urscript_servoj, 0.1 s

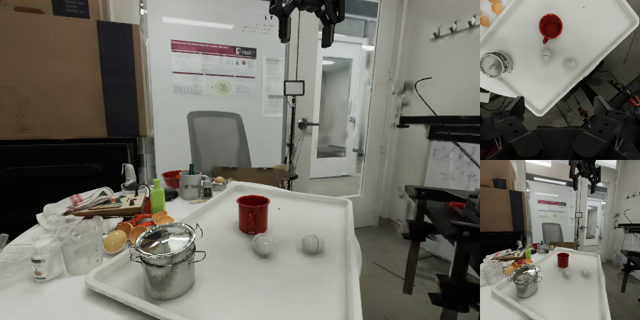R joints -200 -111 115 -94 -91 25, 363 2 448, 1 -2 -100, -72 -70 1, 85. Camera 296 481 309, 38 -91 -18, -92 -39 0
servoj([-3.4969, -1.9430, 2.0017, -1.6437, -1.5934, 0.4440])
rq_move(0)

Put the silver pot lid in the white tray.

servoj([-3.4172, -1.7934, 1.9826, -1.7727, -1.6023, 0.6463])
